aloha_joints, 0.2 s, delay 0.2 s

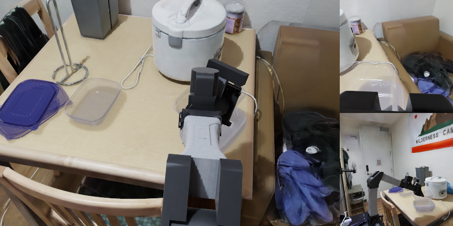R joints 5 95 66 3 30 14, 478 -32 176, 82 -42 -38, -46 -89 -1, 7. Camera -116 8 753, 68 14 -72, 20 -98 0
[0.092, 1.665, 1.153, 0.058, 0.522, 0.245, 0.10]

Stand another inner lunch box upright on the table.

[0.216, 1.742, 1.193, 0.058, 0.545, 0.272, 0.00]
